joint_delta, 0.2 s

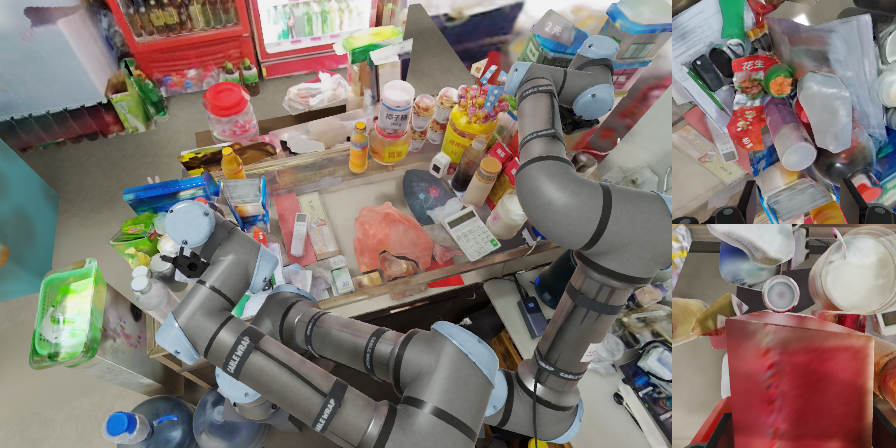R joints -102 -123 -64 -83 90 146, 679 -510 254, 0 0 -100, -38 93 0, 88. L joints -26 -35 -139 -75 71 -107, 296 341 295, 44 16 -88, 15 96 25, 61. Camera -151 43 1097, 52 2 -85, 6 -100 1

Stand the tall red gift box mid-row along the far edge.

R501499493508499500500
